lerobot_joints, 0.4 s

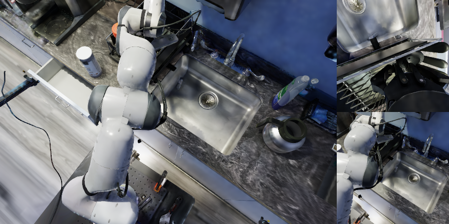R joints 9 48 17 -65 -8 102 -44, 664 257 306, -19 2 -98, -90 40 19, 25. Camera 146 -168 1240, 30 19 -93, 52 -85 0
{"j1.pos": 8.8, "j2.pos": 48.0, "j3.pos": 17.2, "j4.pos": -65.1, "j5.pos": -8.0, "j6.pos": 101.6, "j7.pos": -43.8, "grip.pos": 29}

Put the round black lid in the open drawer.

{"j1.pos": 8.9, "j2.pos": 49.1, "j3.pos": 17.1, "j4.pos": -63.5, "j5.pos": -8.2, "j6.pos": 100.5, "j7.pos": -44.2, "grip.pos": 0}
